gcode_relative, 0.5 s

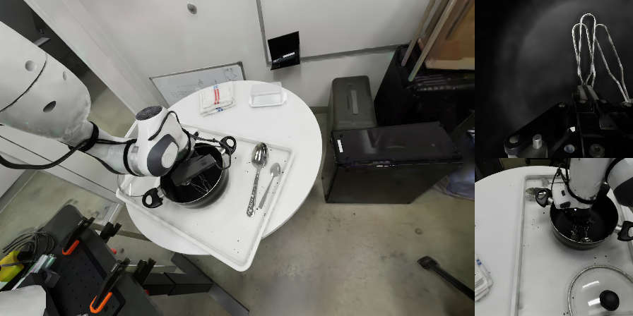R 519 -22 23, -2 2 -100, -87 50 3, 5. Camera 391 -463 604, 35 49 -80, 52 -81 -26

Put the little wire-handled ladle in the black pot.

G91 G1 X0.2 Y-0.2 Z-0.3 A0.1 B0.1 C0.0 S0.2
